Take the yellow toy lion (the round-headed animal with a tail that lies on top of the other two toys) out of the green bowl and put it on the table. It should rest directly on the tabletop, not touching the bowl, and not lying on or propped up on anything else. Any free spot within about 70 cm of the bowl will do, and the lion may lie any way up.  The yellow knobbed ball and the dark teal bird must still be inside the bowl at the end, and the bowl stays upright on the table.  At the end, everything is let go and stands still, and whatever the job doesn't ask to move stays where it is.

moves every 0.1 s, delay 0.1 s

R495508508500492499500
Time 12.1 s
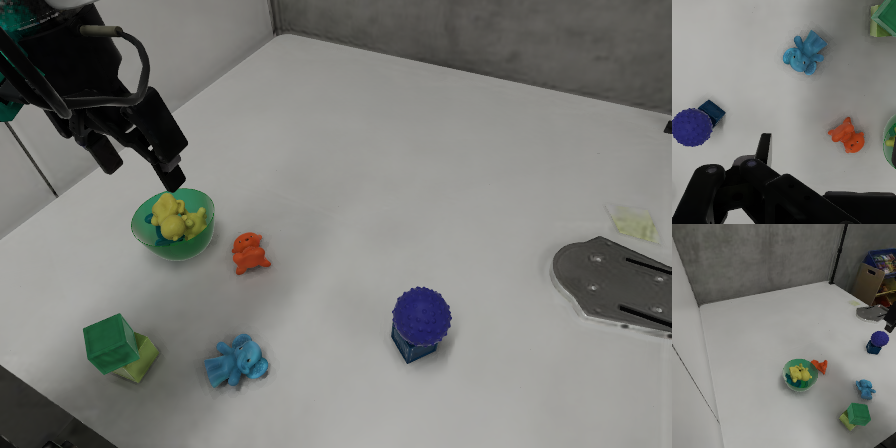C547 R451575337513599500412511546087e408463233

R491516516500484499500
R486526525500478498500
R484532529499477498500
R485532528499479498500
R485532530499480498500
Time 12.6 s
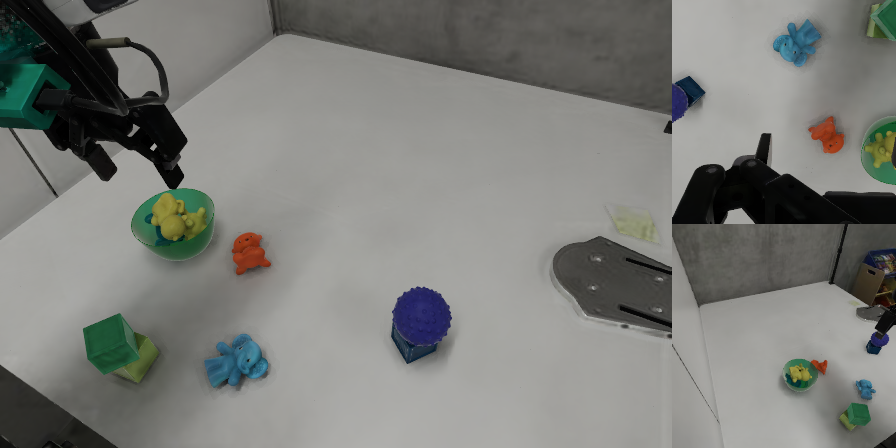C547 R446583344514599503404512526087e410463239

R486530533499479498500
R488526532499481498500
R487527535499480498500
R487529537499479498500
R487527535500480498500
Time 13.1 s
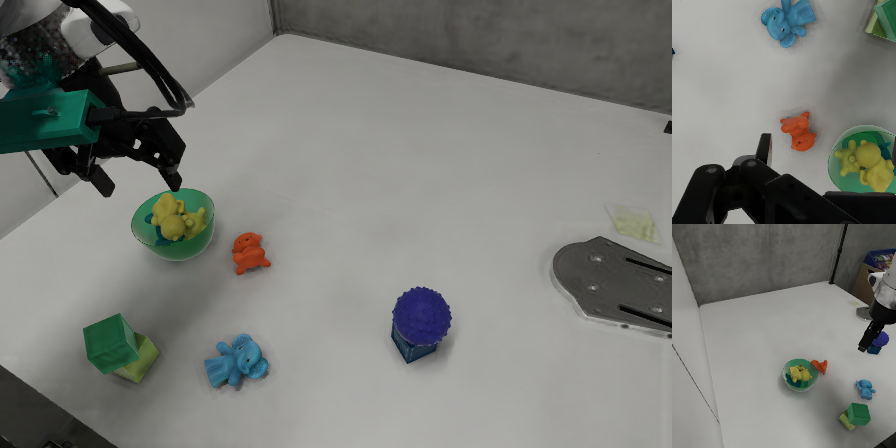C547 R439594353515599506401515502087e414465251

R486529536500480498500
R486530537500479498500
R487528534499481498500
R486529536499480499500
R485531538499479499500
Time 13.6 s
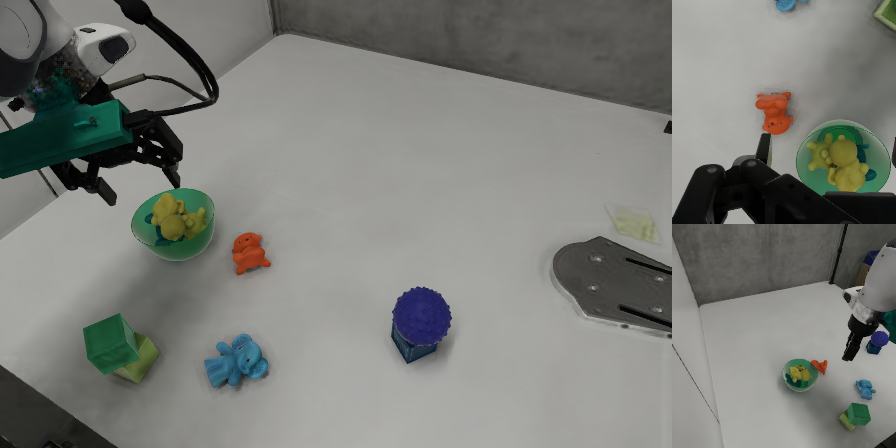C547 R433604363515598509404517479087e418470264

R486528536500481499500
R486530537500480498500
R485531538500479498500
R486529536500481498500
R485530537500480498500
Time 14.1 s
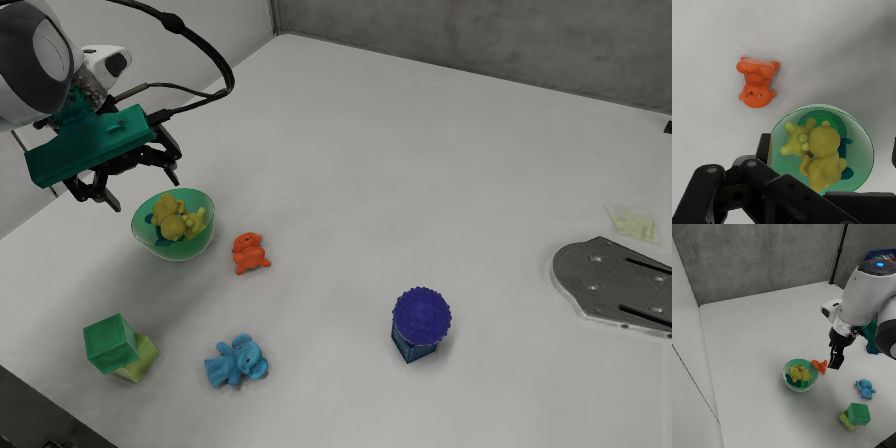C547 R427615374514598512412518456087e421477276

R485532538500479498500
R486529536500481498500
R486530537500480499500
R486529536500480499500
R488527535501481498500
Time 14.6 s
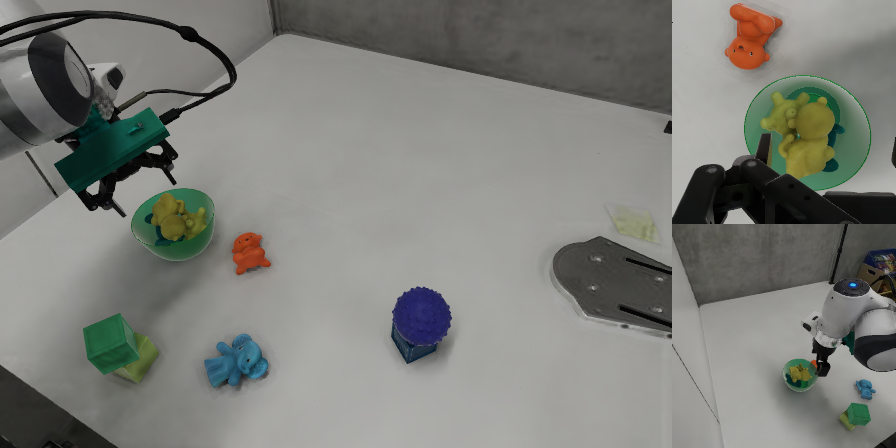C547 R421625384513598514425519437087e422485286

R492520527501486499500
R493517524501486499500
R494514521501486499500
R494512520501486498500
R494511518501487499500
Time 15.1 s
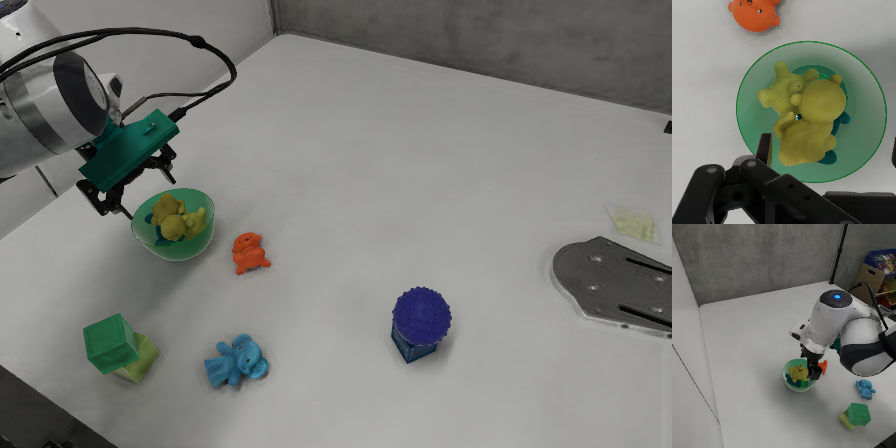C547 R418632390511598516437520425087e423492293

R495509517501489499500
R496508515501489499500
R497508515501487499500
R497508514501486499500
R496508514500485499500
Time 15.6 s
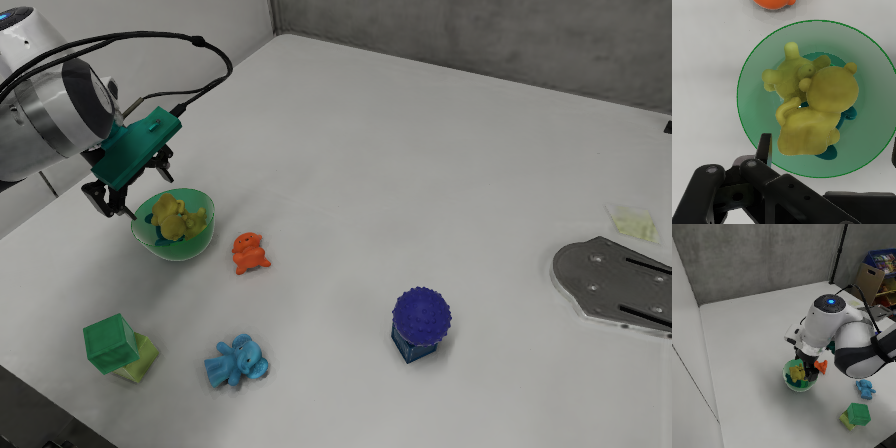C547 R416635393511598517448520417087e424496296

R498506512501488499500
R500504510501492500500
R501502508501496500500
R501501507
R501500506
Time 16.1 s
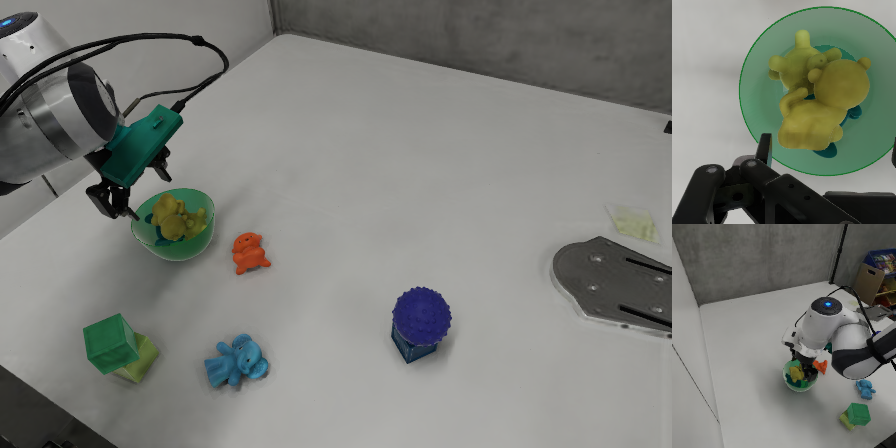C547 R415636395510598518455520413087e425498297

R501500505
R501501504
R501501503
R500501502
hold
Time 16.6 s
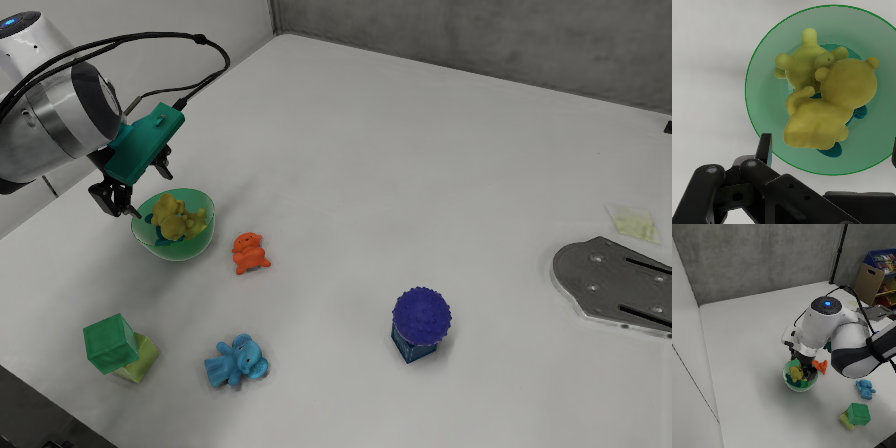C547 R415636396509598519456521413087e425498297

hold
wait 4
R502510502
R503518503
R503519504
R505522505
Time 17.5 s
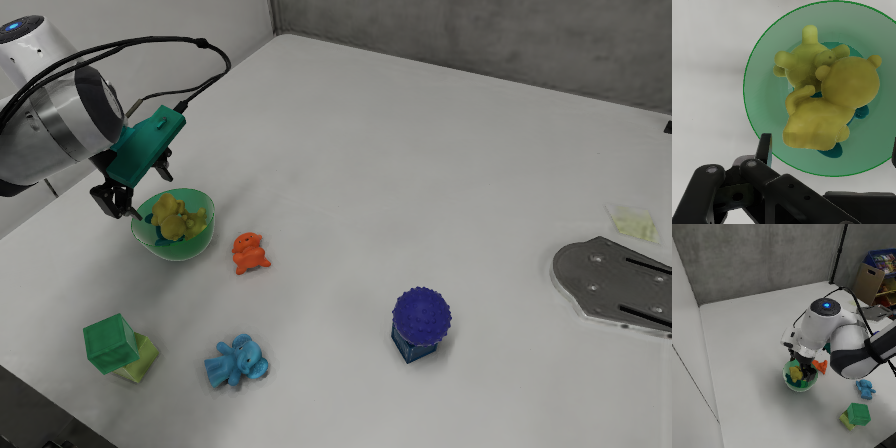C547 R415639396509598518457520412087e426500298

R505521506
R505519506
R504514506
R504512506
R503510505
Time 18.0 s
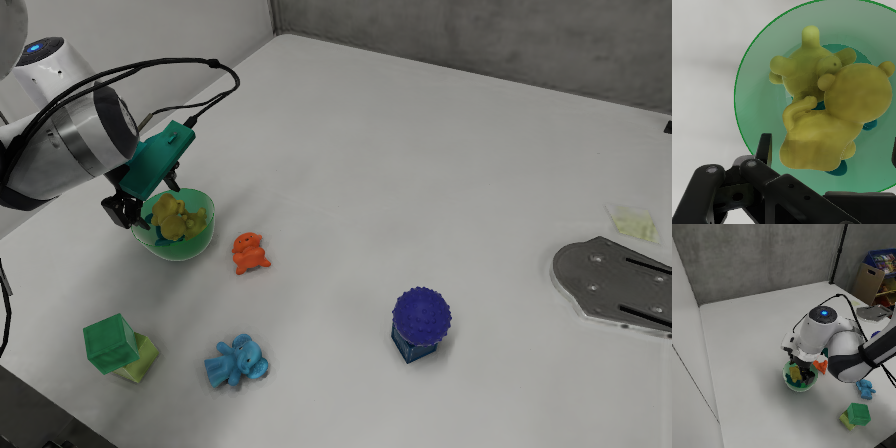C547 R416646397508598518457520412087e427505301

R503510505
R503510504
R503509504
R503509504
R503507504
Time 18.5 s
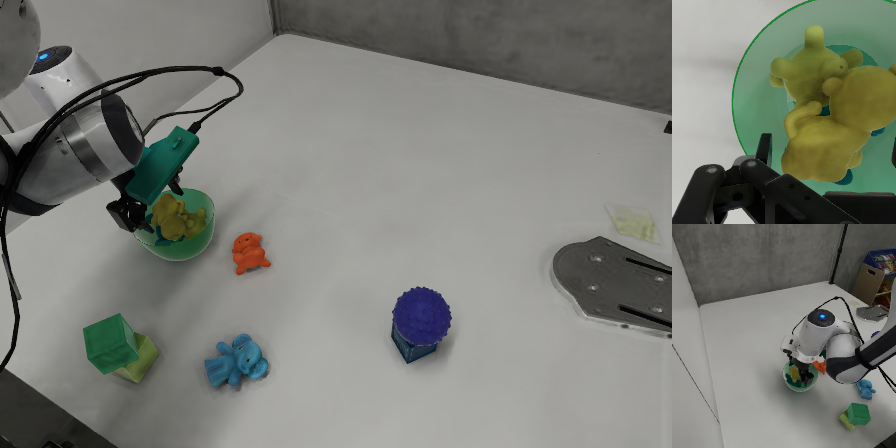C547 R416649398508598518457520412087e427508302

R503505503
R502503503
R502501502
R502501502
R502501501
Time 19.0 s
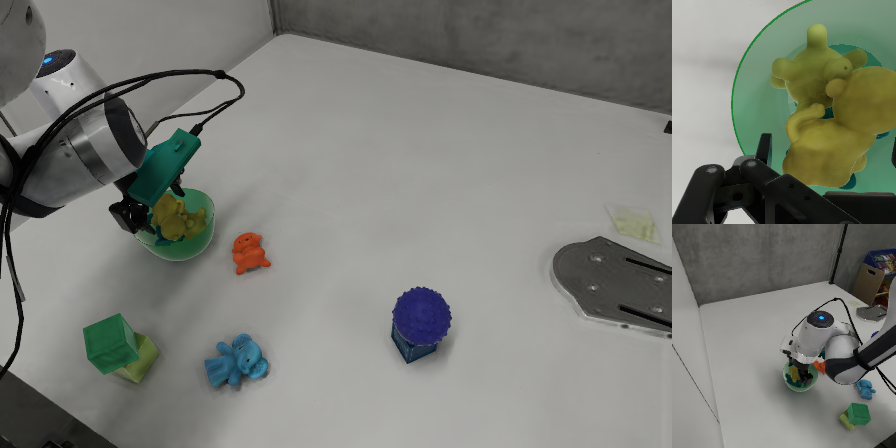C547 R416649399508598519457520412087e427509303

R502501501
hold
hold
hold
hold
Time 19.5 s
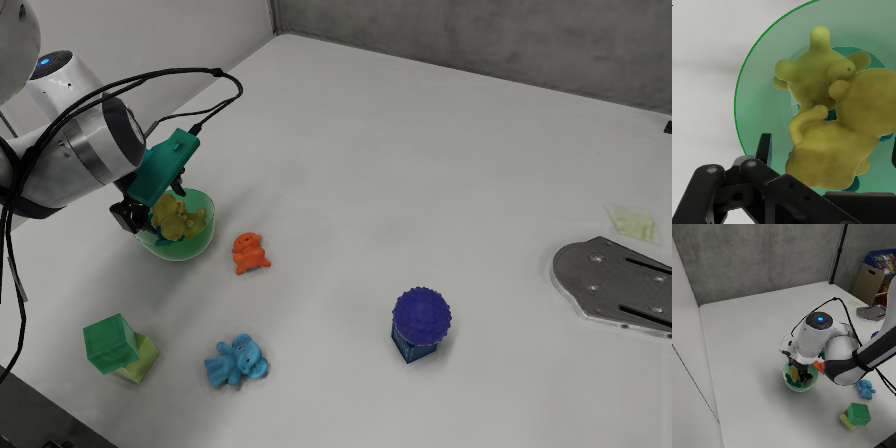C547 R417650399510598519456521412087e425509303

hold
hold
hold
R500500500500499500460
R500500500500499500460
R500500500500499500460
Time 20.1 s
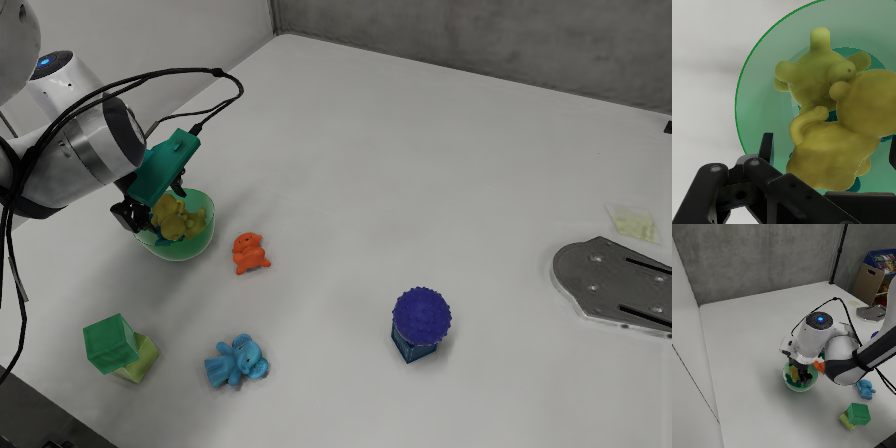C547 R417650399510598519456521413075e425509303

R500500499500499500460
R500500499500499500460
R500500499500500500460
R500500499499500500460
R500500499499500500460
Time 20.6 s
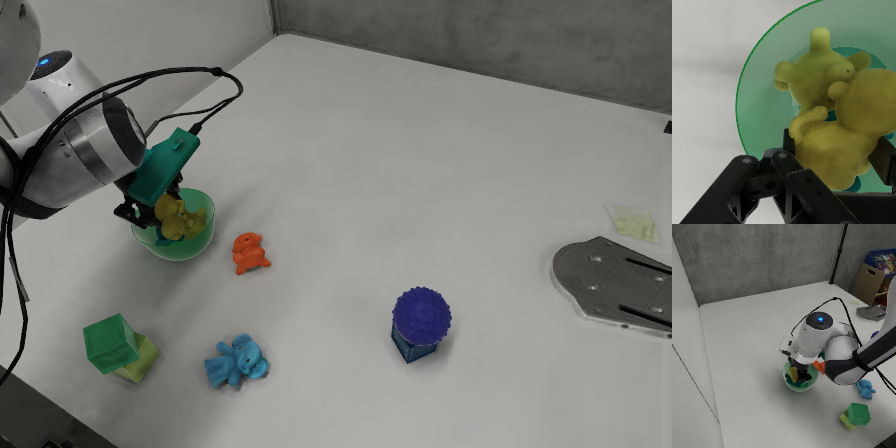C547 R417650399510598519457521412057e426508303

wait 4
R500493499
R500486499
R499473498
R498459497
R495455491
R492455485
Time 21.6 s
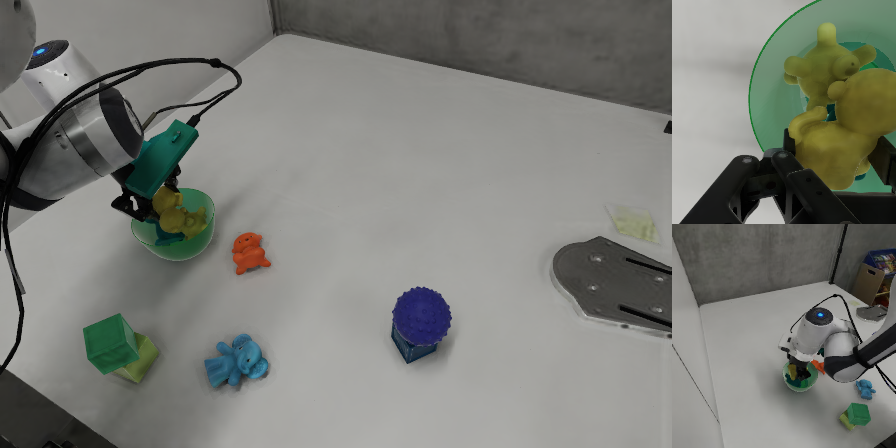C547 R416643402509597521457523413056e426506302

R493468481
R495480481
R498489483
R500493485
R500494488
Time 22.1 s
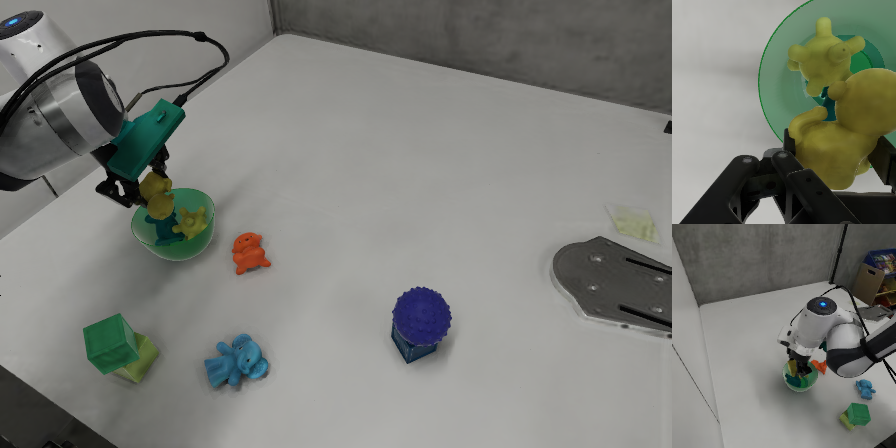C547 R414637399510598520457522413056e425500298

R500493491
R500493494
R500495497
R500498499
hold
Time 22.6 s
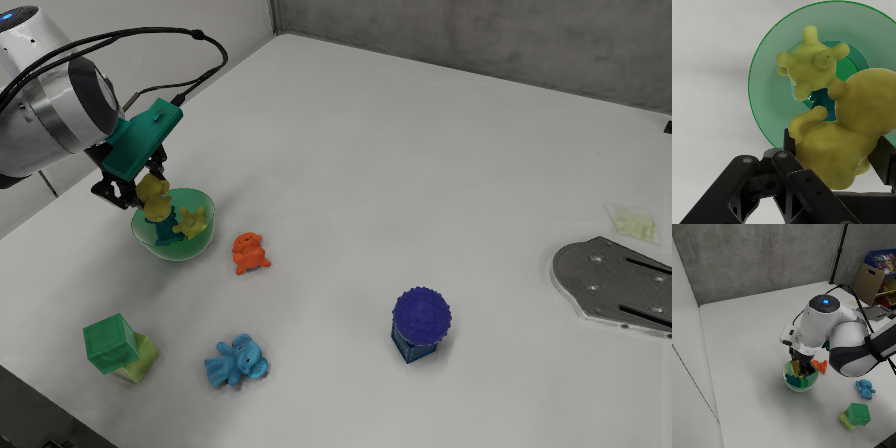C547 R415635397510598518457521412056e425498297

R500502501
R500502502
R500501502
R500501502
R500501502
R500501502
R500501502
R499501502
R488501496499500502490
R477501489497500503490
R466501481496500503490
R460500475495500502490
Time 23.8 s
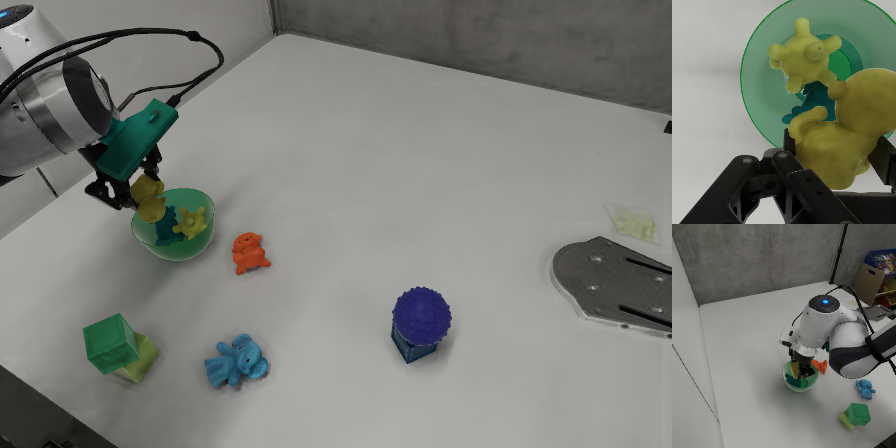C547 R409635395507598516456518412056e424497297

R460498473495500502490
R461496471495501501490
R461494471496502500490
R462493471496502500490
R463499471496503500490
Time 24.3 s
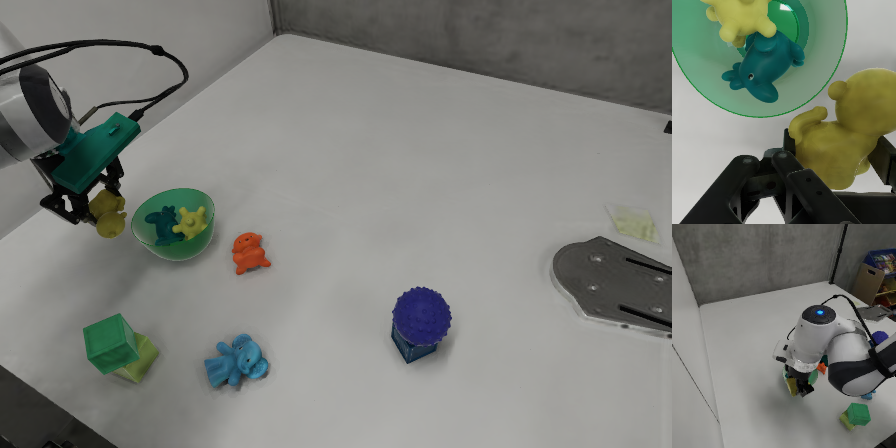C547 R393636386503599510458511410056e421496296

R464505471496503500490
R467510472496503500490
R475521478496503500490
R482532484496503500490
R487540490496503501490
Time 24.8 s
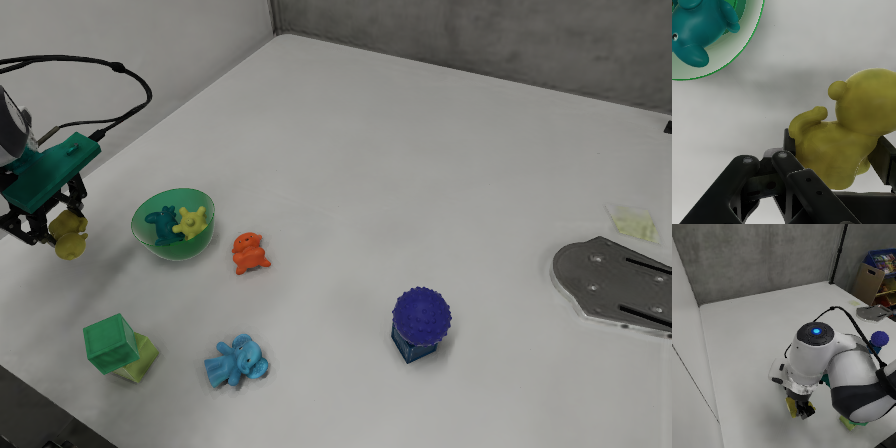C547 R380640377501600505458505409056e417497297

R493546496496503501490
R497545503498503501490
R499541508
R499533511501502500490
R499528512
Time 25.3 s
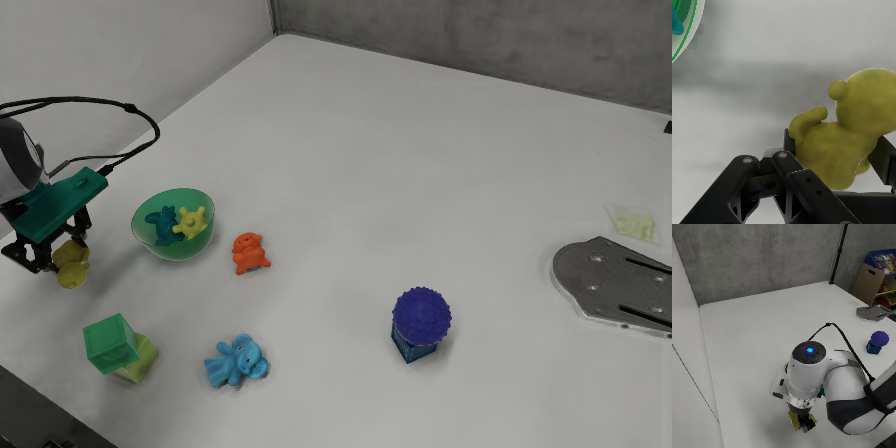C547 R379654372499600498457498410056e417504302

R498523512
R499520512503501499490
R499519511503500499490
R500518511504500499490
R500515511504500499490
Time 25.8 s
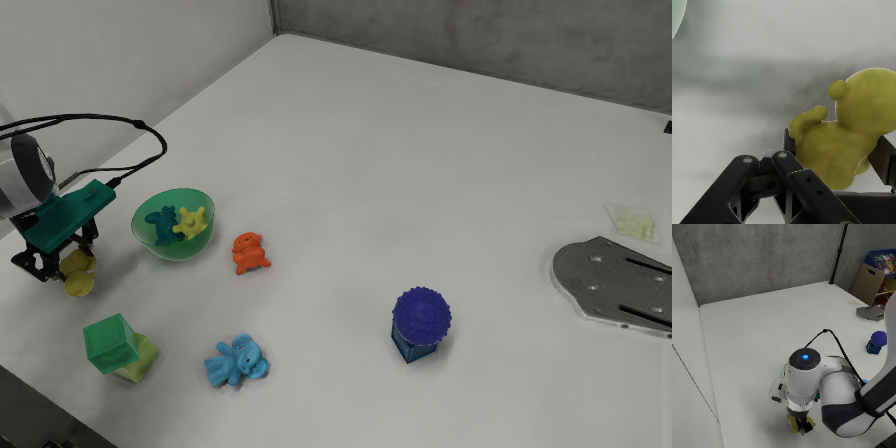C547 R379659373499600497456497410056e416509305

R500515510504500499490
R500515510504500499490
R501514510504500499490
R501512509504500498490
R501510509504500498490
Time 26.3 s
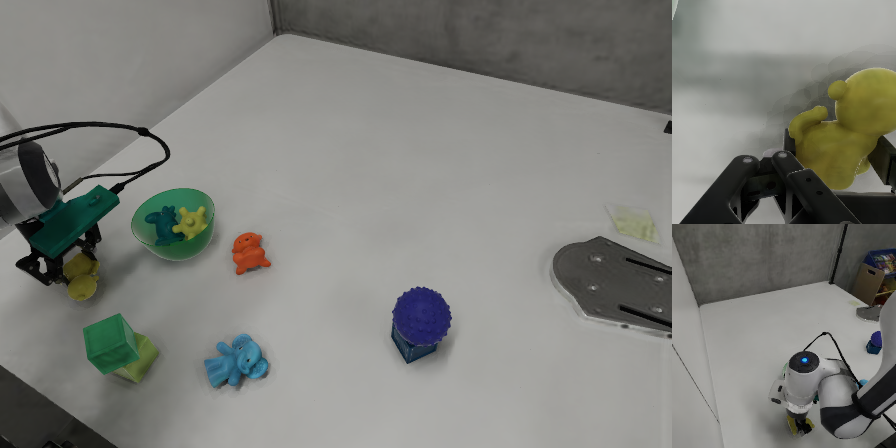C547 R379662373499600497456497410056e416511306

R500508509504500498490
R500507509504500499490
R500507509504501499490
R501506507503501499490
R500505505
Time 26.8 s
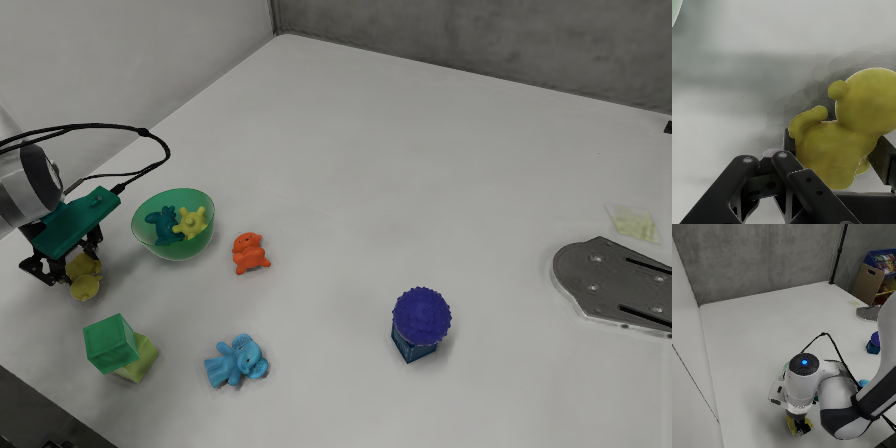C547 R379664375500600499456499410056e415512306

R500503503
hold
hold
hold
R500500501500500500522
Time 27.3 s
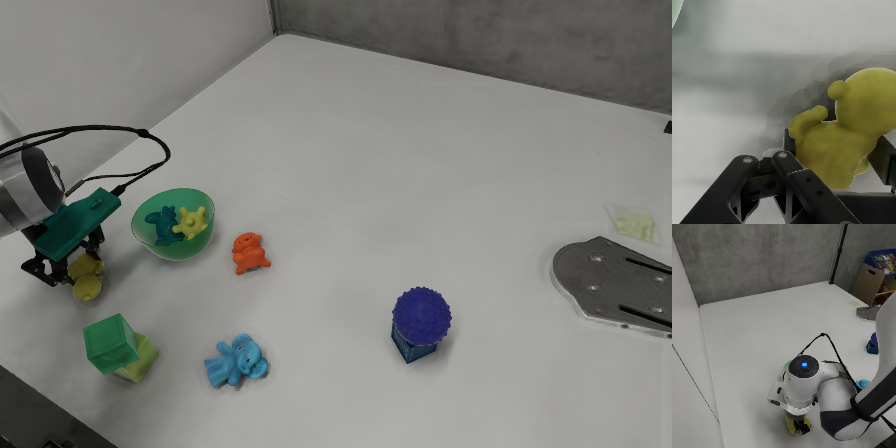C547 R379664375500600500456500410056e414513307

R500500501500500500522
R500500501500500500522
R500500501500500500516
R500500500500500500507
hold
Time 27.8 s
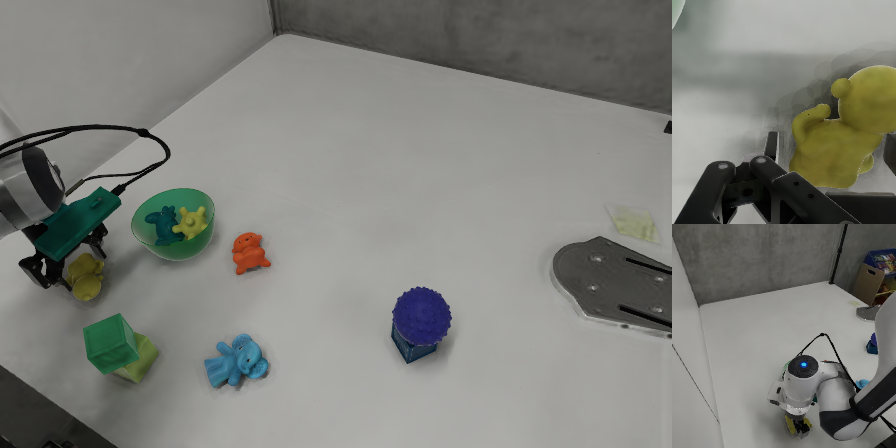C547 R379664376500600500456500410078e414513307

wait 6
R500491499500500500509
R500482499500500500509
R500465499500500500507
R500449498
R501443494
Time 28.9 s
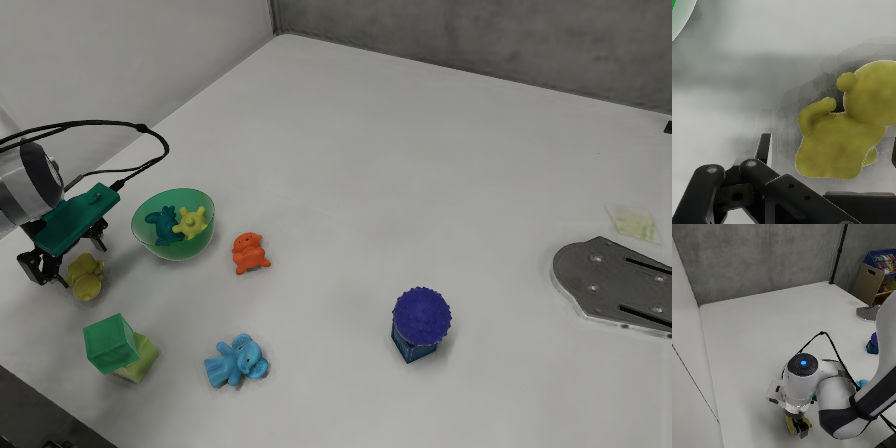C547 R378660379500600503456502410087e414510306

R503442488497501500500
R505458484496500500500
R505473482495500500500
R505486482495499500500
R503492483495499500500
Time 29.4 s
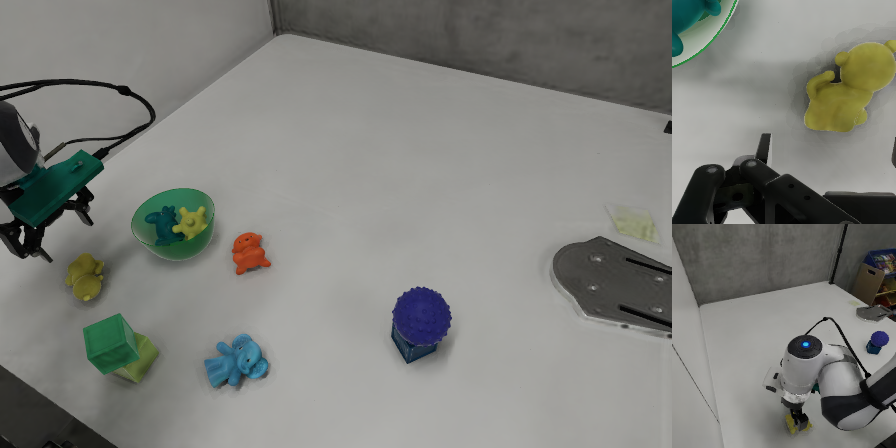C547 R378647379500600504455504411087e416502301

R502493485496499500500
R502493486496499500500
R502492489497499500500
R503493493
R502495497
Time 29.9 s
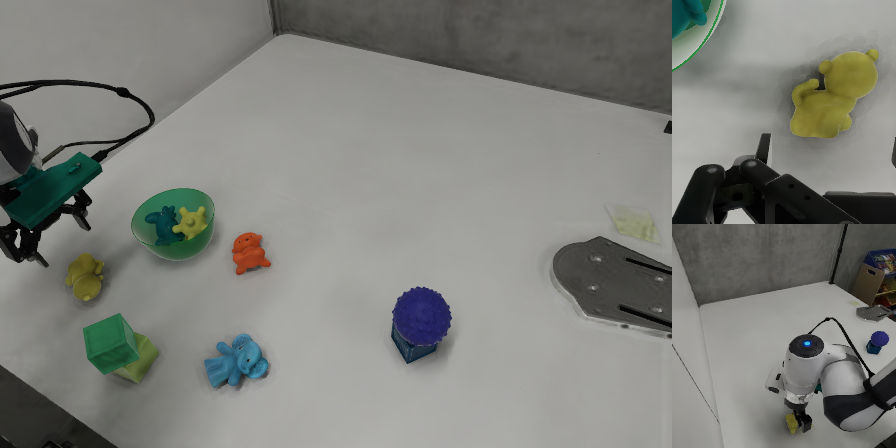C547 R378646376500600500455500411087e416501300

R501498499
hold
R499502501
R499502501
R499501502
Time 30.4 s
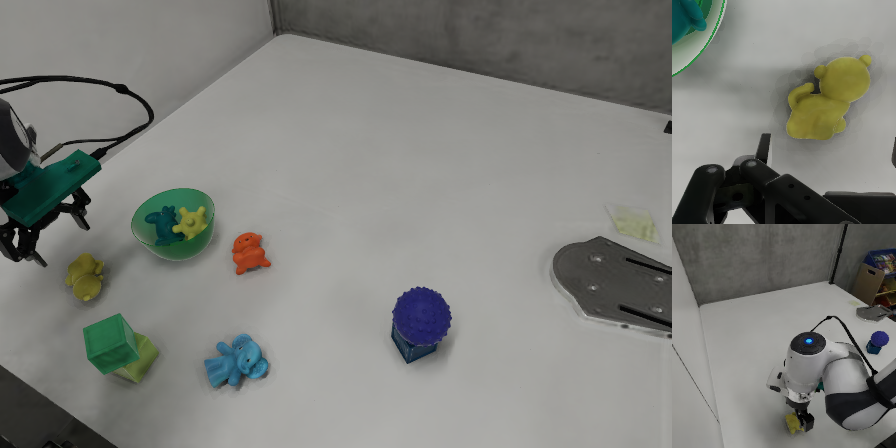C547 R379645375500600500456500410087e417499299

R499501502
R499501502
R499501502
R499501502
R499501502
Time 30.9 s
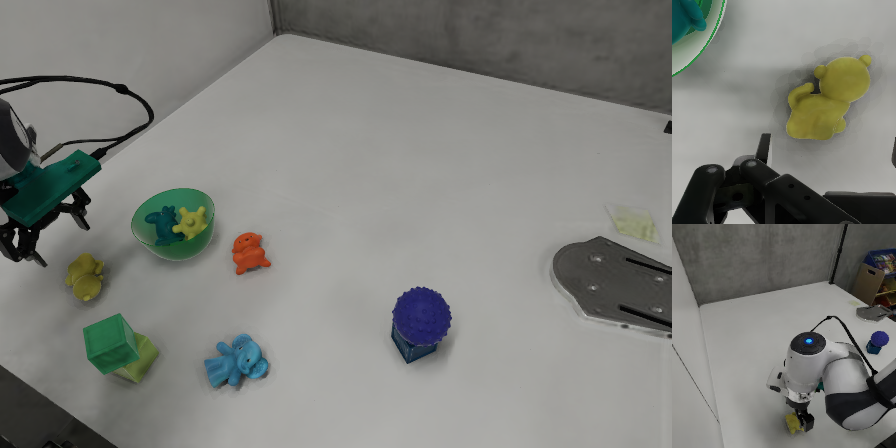C547 R379645375500600500456500410087e417499299

R499501502
R499501502
R499501502
R499501502
R499501502
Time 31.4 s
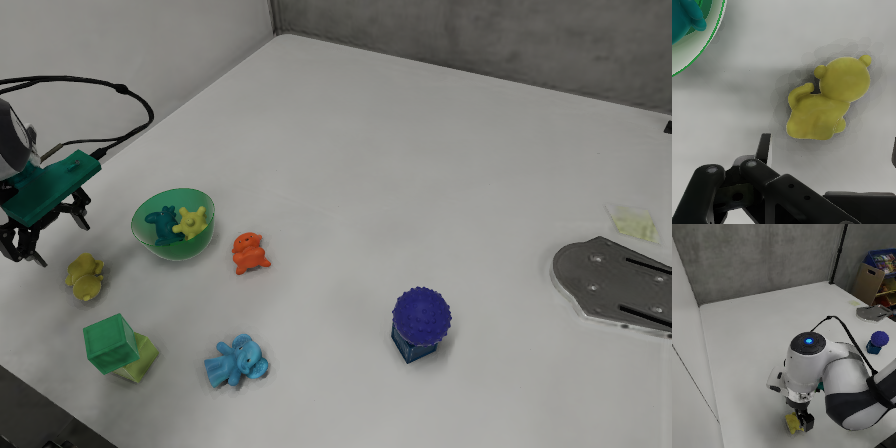C547 R379645375500600500456500410087e417499299

R499501502
R499502502
R499502501
R499502501
R499502500
done
